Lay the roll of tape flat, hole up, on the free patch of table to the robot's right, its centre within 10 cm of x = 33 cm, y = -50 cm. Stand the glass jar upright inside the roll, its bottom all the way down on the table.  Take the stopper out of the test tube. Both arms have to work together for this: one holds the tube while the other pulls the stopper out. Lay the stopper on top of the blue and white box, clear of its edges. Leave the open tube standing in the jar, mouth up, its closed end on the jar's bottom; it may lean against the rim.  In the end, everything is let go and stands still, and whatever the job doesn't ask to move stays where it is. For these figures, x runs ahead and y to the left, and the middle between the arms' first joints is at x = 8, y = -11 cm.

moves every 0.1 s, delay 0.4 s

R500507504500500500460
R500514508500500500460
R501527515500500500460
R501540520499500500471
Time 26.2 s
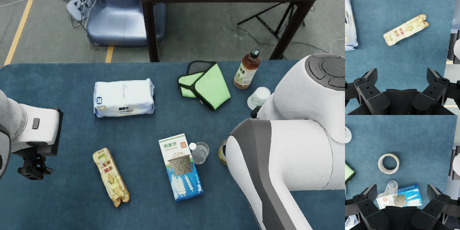C567 R548650291500600498503498400085e552563174 L422650287499600499504499400085e428563170

R501545521498500500485
R502550523
R502551524
R503552526
R503544520
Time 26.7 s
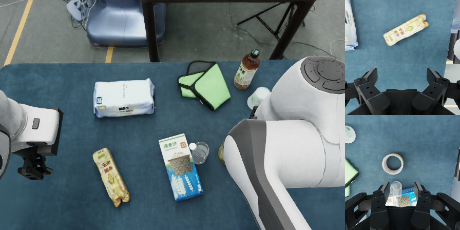C567 R548654295500600501502501400042e552562178 L422650287499600499504499400085e428563170

R503544520498499500500
R503544521
R504546524
R504540520
R504541520
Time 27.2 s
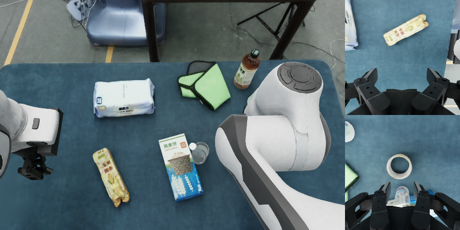C567 R548669303500600500502500400040e552557194 L422650287499600499504499400085e428563170

R504538519
R504536519
R504533517
R504529515
R503522511
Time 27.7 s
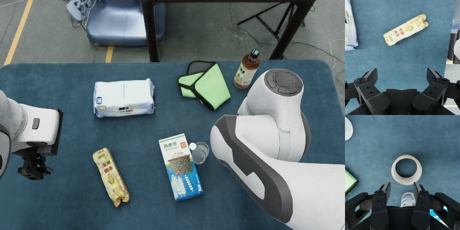C567 R548682309500600501502501400040e551555209 L422650287499600499504499400085e428563170

R503519509
R503517507
R503516506
R503517506500499500500
R503517506
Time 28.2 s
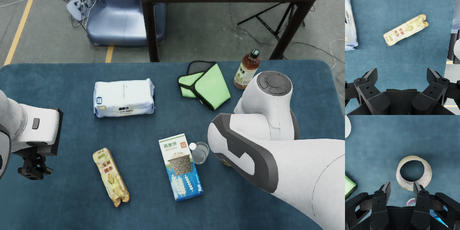C567 R548691313500600500502500400040e551556221 L422650287499600499504499400085e428563170

R503518506
R503516504
R503514504
R503511503
R503509504
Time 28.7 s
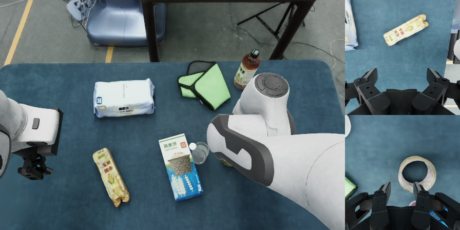C567 R548694314500600501502501400040e551556225 L422650287499600499504499400085e428563170

R503507504
R503507504
R503507503
R502506502
R501504501
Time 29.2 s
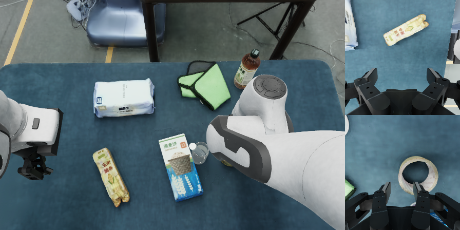C567 R548696314500600501502501400040e550557227 L422650287499600499504499400085e428563170

hold
hold
R499498500
R499497499
R499498499
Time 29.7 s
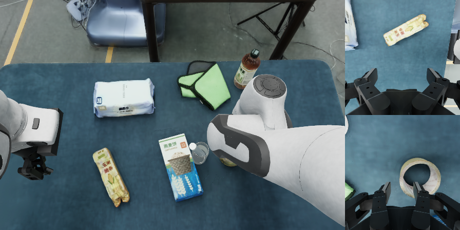C567 R549699315500600500503500400040e551557230 L422650287499600499504499400085e428563170

R499498499
R499498498
R500498498
R500498498
R499498498
R500508499
R500518499
R500529499
R500540498
R500544498
R500543498
R500531499
R500520500
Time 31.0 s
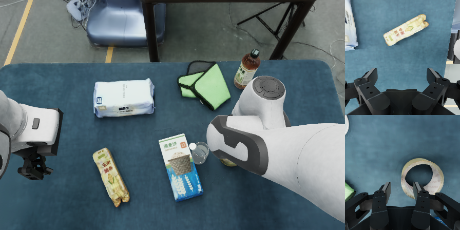C567 R549701316500600501503501400040e550558232 L422650287499600499504499400085e428563170

R500510502
R500505504
R500503504
R500504504
R500504503500500500460
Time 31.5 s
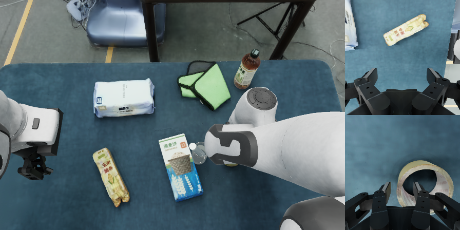C567 R549712314500600500503500400040e550561241 L422650287499600499504499400085e428563170

R500504502500500500460
R500504501500500500461
R500504501499500500476
R500502500499500500490
R500502500499500500491
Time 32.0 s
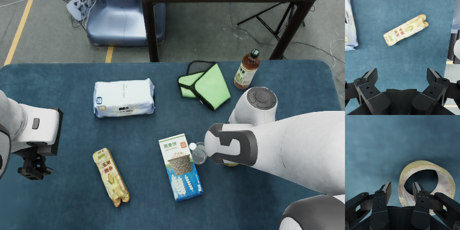C567 R549712315500600500503500400031e550562242 L422650287499600499504499400085e428563170

R500502499499500500491
R500502499499500500491
R500502499
R500502499
R500502499
R500502499
R500496499
R500490499
R500478499
R500467499
R500463499
R500460497
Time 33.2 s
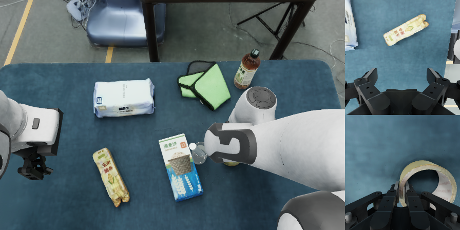C567 R549712316500600500503500400009e550562242 L422650287499600499504499400085e428563170

R500467495
R500474493
R500481492
R500485491
R500486491
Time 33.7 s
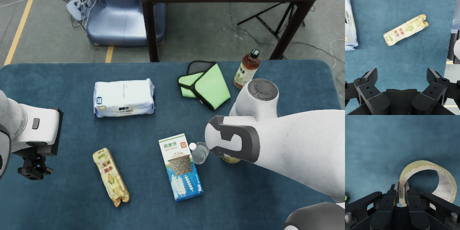C567 R549707317500600498503498400009e550561240 L422650287499600499504499400085e428563170

R500486491
R500486492
R500487493
R500490495
R500494498
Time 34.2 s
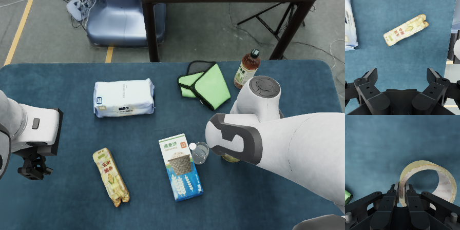C567 R549705317500600498503498400009e550560237 L422650287499600499504499400085e428563170

R500498500
hold
R501503502
R501503502
R501503502
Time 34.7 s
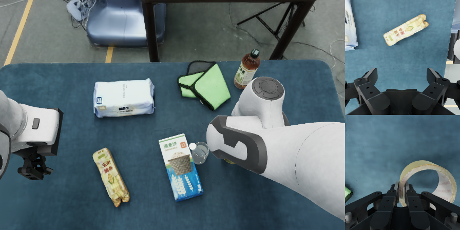C567 R549701315500600500503500400009e550558232 L422650287499600499504499400085e428563170

R501503502
R501503502
R501503502
R501503502
R500503502
R500503503
R500502503
R500501504
R500500504
R500499504
R500499503
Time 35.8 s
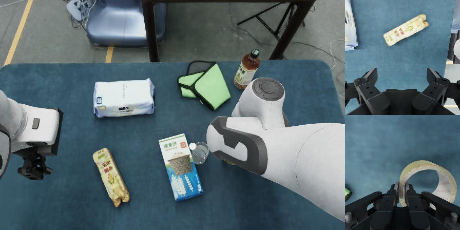C567 R549701314500600499503499400009e550558232 L422650287499600499504499400085e428563170

hold
hold
hold
hold
R502491497500499500491
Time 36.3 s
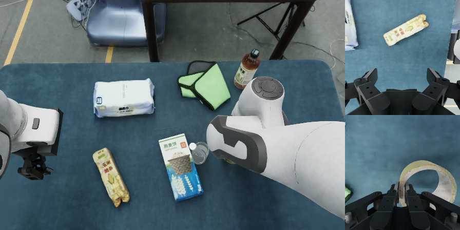C567 R549701315500600499504499400009e550558232 L422650287499600499504499400085e428563170

R504481495500498500491
R513477484500496500491
R522474472500494500491
R525474465500493501491
R529481456501493501491
R531488450501492501491
R533494447500492501491
R524496457501494501491
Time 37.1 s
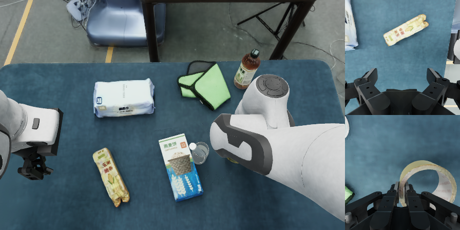C567 R553698315501600499506499400009e551557229 L422650287499600499504499400085e428563170

R523499459501494501491
R524502460502493501491
R525504460502492500491
R525507461502493501491
R523509462502494501491
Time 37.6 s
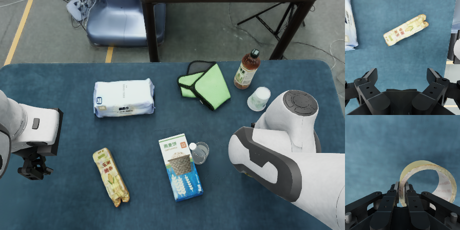C567 R564697302500600498512498401009e554555219 L422650287499600499504499400085e428563170

R519512466503496501491
R516514469503497501491
R510510476502498500491
R507513482
R505514487
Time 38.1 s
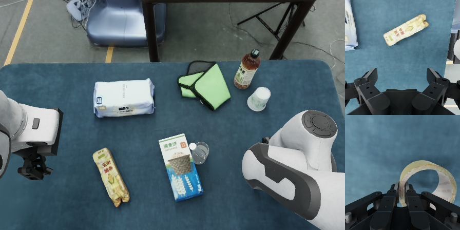C567 R573701292500600498518498402009e555555215 L422650287499600499504499400085e428563170

R504517489
R505518489
R504517489
R503515491
R502514492
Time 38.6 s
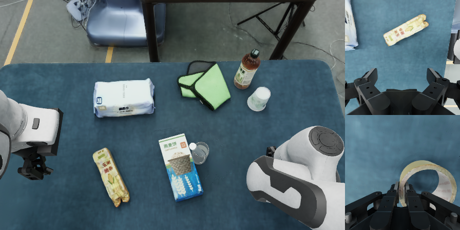C567 R576705286500600500519500402009e557555216 L422650287499600499504499400085e428563170

R501513493
R501512493
R500509494
R500506494
R499504495
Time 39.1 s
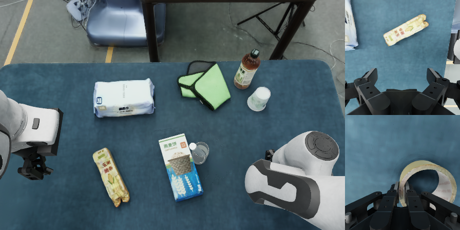C567 R577710285501600500519499402009e557556222 L422650287499600499504499400085e428563170

R499503495
R499503495
R499503495
R499503495
R499503495
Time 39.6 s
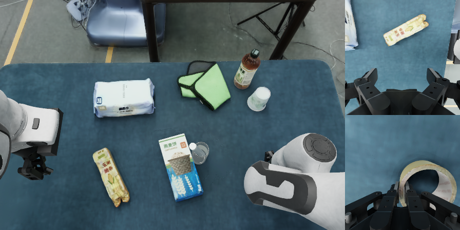C567 R578712285502600499520499402009e558557225 L422650287499600499504499400085e428563170

R499503495
R498503495
R498503495
R498503495
R498503495
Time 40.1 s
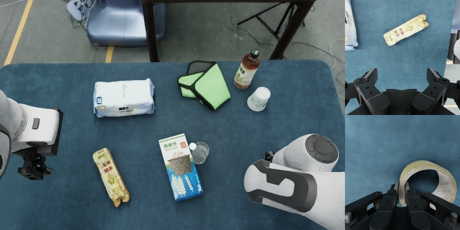C567 R578712285501600500520500402009e558557225 L422650287499600499504499400085e428563170

R498503495500500501527
R498503495500500501527
R498503495500500501527
R498502496499500500517
R499500498500500500506
hold
R500498501
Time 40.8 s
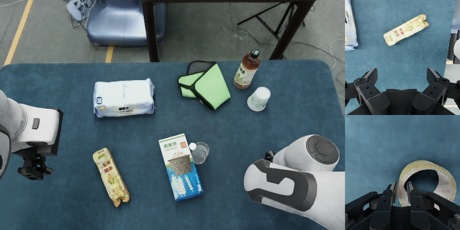C567 R578713284500600500520500402025e558557225 L422650287499600499504499400085e428563170

R499498501
R499498501
R499498501
R499498501
R499498501
R499490501 L507500501500500499460
R499481501 L515501501501500499460
R497467501500500503500 L530502502501499498460
R494455501499500506500 L544503504502498496471
R494452501500500508500 L547504503502498496485
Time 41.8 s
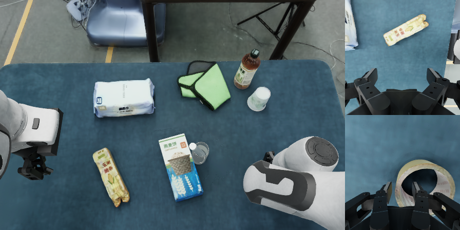C567 R578713283500600500520500402036e558557225 L422650287499600499504499400085e428563170

R487451504500501511524 L550505503502498496500
R479454506501500514524 L551506503502497495500
R471458507500500517523 L553507503502497495500
R474467507500499514511 L542508503501497495500
R472469508500499515500 L543509503501497495500
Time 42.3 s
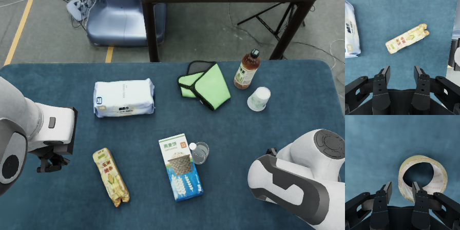C567 R576704284496600498521499402037e557555213 L432649288501600501504500400042e427563170

R469470509499499516500 L545510504500497495500
R465468510499499518500 L551511505500497495500
R471472509499499515500 L544511504500497496500
R470471510500499515500 L546510505500498495500
R467470510500500516500 L548509506500497495500
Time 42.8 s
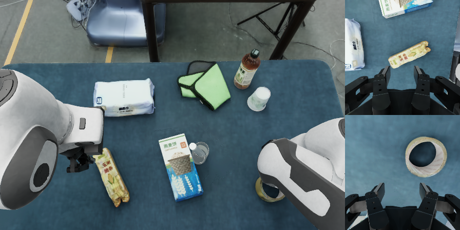C567 R567692286480598498520502402060e557556199 L448649289505600504506504400042e427563170

R463468510500500518500 L552508507500497494500
R469472509500499515500 L545507506499497495500
R469471509500499515500 L547507506499498495500
R467469509500499517500 L549508507499498495500
R463467510500499518500 L554508508499497495500
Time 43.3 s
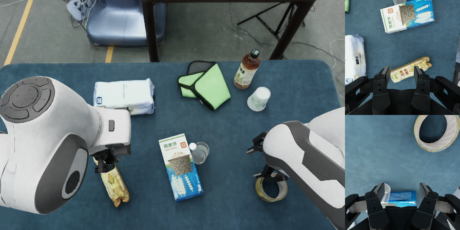C567 R556684289464593497519504402060e559557196 L463651290509599508508507401042e427561173

R470471509500499516500 L547508507499497495500
R469470510500499516500 L549509507499498495500
R467469510500499517500 L550510507499498494500
R464467511500499518500 L555511507499497494500
R471472509500499515500 L547511506498497495500
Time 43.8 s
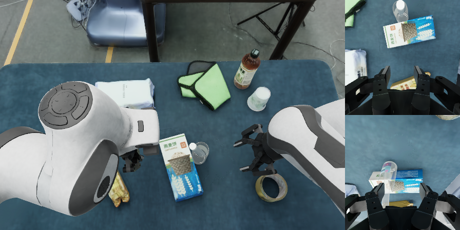C567 R544676292449586496518506402060e561557195 L478652292513599510510509401042e427560177

R474474508500499513500 L546513506498498495500
R478477508500499512500 L542514506498498495500
R479478507500499512500 L540514506498498495500
R482480507500498511500 L537513505498498495500
R485483506500498509500 L533512504498498496500
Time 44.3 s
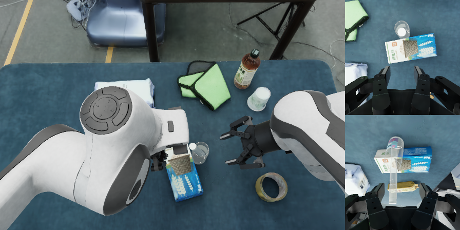C567 R533668295435576496516508402060e563557196 L492654293517598513512511401042e430558184

R489486506500499507500 L526509503498498496500
R492488506500499506500 L522510502498498497500
R493490505500499506500 L518510502498498497500
R493490505500499506500 L517511502498498497500
R493490505500498506500 L517512502498498497500
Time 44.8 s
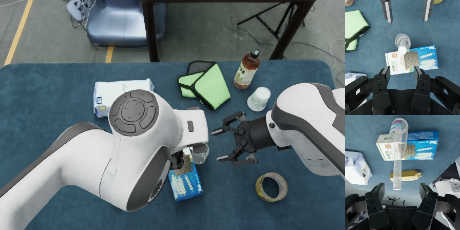C567 R527663296428570495515509402060e564557197 L502657295520597514513512402042e432556191

R493490505500498506500 L517512502498498497500
R494490505500498505500 L518513502498498497500
R495492505500499505500 L516511501498499497500
R496493505500499504500 L514508501498499497500
R497494505500499504500 L512506501498499498500
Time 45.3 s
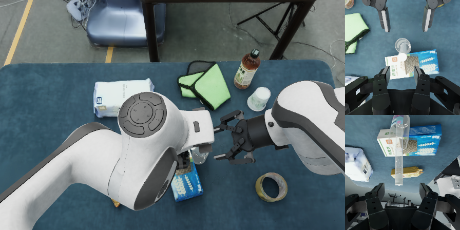C567 R525661297426567495515509402060e565557197 L506659296521597515514512402042e433556194

R498494504500498504500 L511504500498499498500
R498494504500498504500 L511504500498499498500
R499496504 L510504500498499498500
R500498504 L509505500498499498500
R500501503 L507504500
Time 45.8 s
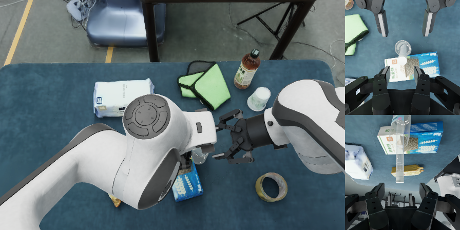C567 R524660297425566495514510402060e565557197 L507661296521597515514512402042e434556196

R499502501 L504503501
hold
hold
L499498499
L498498499
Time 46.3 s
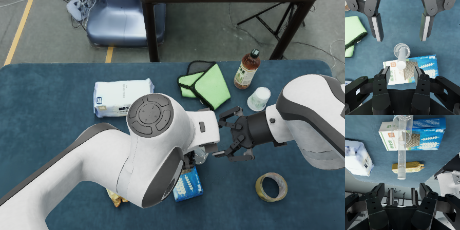C567 R523659298423563494516510402060e565557199 L510662296523596514515510402042e435556198

L498498499
L498498499
L498498499
L498498499
L498498499
L498498499
R499506500500501500490 L499501500
R497514501500501499490 L499503501
R493528502500500499490 L500506501499500500500
R490542502 L501509502
R491542501 L501510502
R491544501498500497500 L502512503
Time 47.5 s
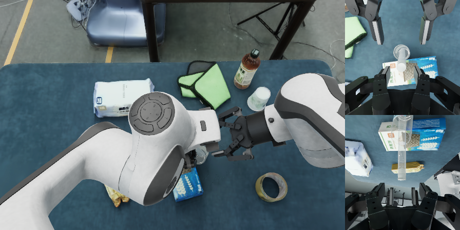C567 R523659298423563494516510402055e564557200 L510663296523596513515510402042e435556199

R492540501498500497500 L502514503
R494531502498500497500 L502514503
R493528501 L502514503
R493524501 L502514502
R493522502 L502513502
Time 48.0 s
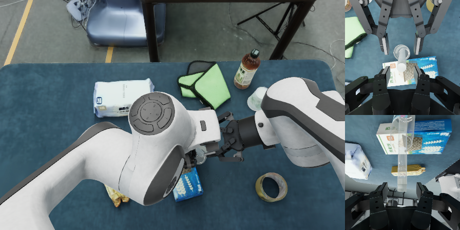C567 R519668299422562494516510402050e562556207 L510663296523596513515510402042e435556200

R493520501 L502513502
R496517501 L501512502
R496516500 L501512502
R495515500 L501512502
R494516500 L501512502
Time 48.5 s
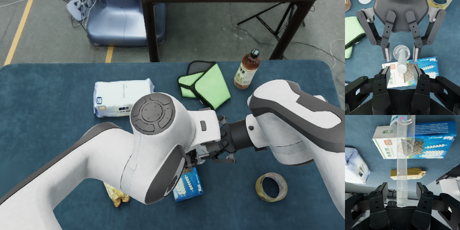C567 R516675299422562493516509402050e560556214 L511665297524596513515509402042e435556201

R493517499 L501512502
R494516499 L501512502
R497515499 L500511502
R499513499 L500510502
R500511499 L500509502
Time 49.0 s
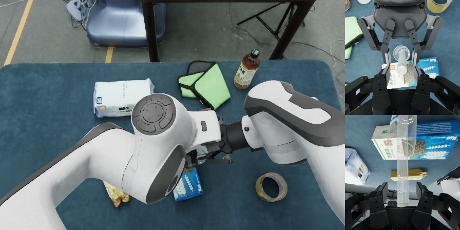C567 R514677299422562493516509402050e558556217 L511666297524596513515509402042e436556202

R501510499 L500509502
R500510499 L499508502
R500509499 L499507502
R500507498 L498504502
R500504498 L498501502
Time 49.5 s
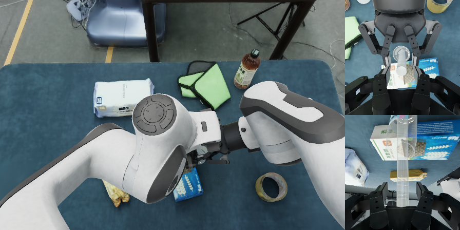C567 R513679299422563493516508402050e558556218 L512667297524596512515509402042e436556203

L498499502
L498498502
L498497501
L499497501
L499497500
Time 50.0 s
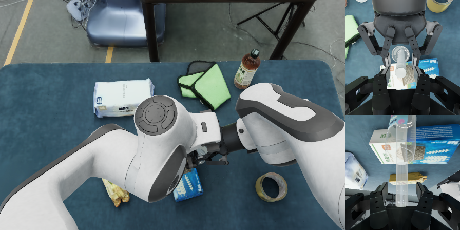C567 R513681299424564493516508402050e557556219 L512669297524596512516508402042e436556205

L500497500
L500497500
L500497500
L500498500
L499498499
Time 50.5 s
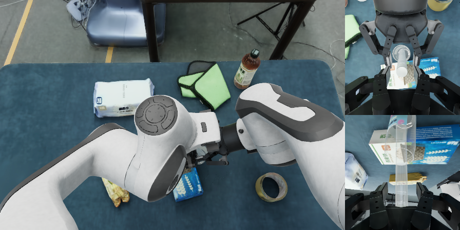C567 R513681299424565493516508402050e557556220 L511669297523597512515509402042e436556205

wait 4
R500498500501501501460 L499499499500500500460
R500498500501501501460 L499499499500500500460
R500499500501500500460 L499499499500500500460
R501499499500500500466 L499500499500500500472
R501500498500500500480 L499500499500500500482
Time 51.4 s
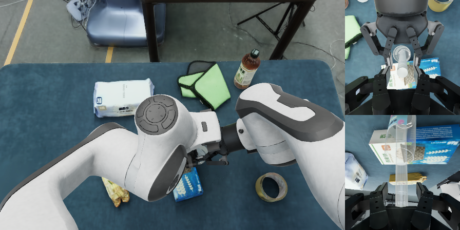C567 R513681299424564493516508402049e557556220 L512669298523596512515509402042e436556205

R501500498500500500480 L499501499499500500482
R501500499500500500480 L499501499500500500482
hold
hold
hold
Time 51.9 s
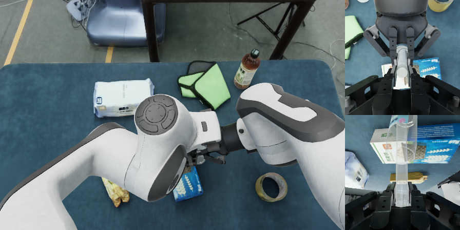C567 R513681299423564494516509402020e557556219 L512668298523596512515509402019e436556205

hold
L498495499
L496489498
L495484498
L494482497
R501502500 L494482498
R501502500 L495486498
R501502500 L496488499
L498490499
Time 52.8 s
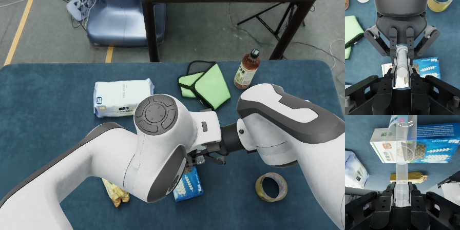C567 R512680299423564494516509402020e557556219 L511667297523597513515509402019e436556203

L499491498
L500491498
L502493499
L503495499
L503496499
